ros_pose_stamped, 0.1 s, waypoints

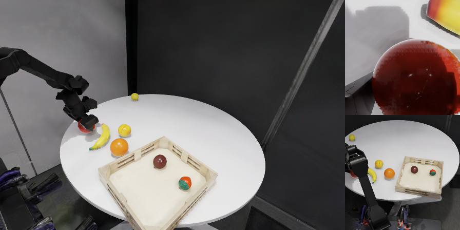R 427 250 35, 28 5 -96, 1 -100 -5, 65. Camera 127 -410 475, 75 47 -47, 58 -81 11
pose: {position: {x: 0.4266, y: 0.2500, z: 0.0347}, orientation: {x: -0.989, y: -0.001, z: -0.143, w: 0.026}}
gripper: {position: 0.0652}

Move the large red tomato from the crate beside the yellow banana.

pose: {position: {x: 0.4265, y: 0.2512, z: 0.0285}, orientation: {x: -0.989, y: -0.003, z: -0.143, w: 0.028}}
gripper: {position: 0.0541}
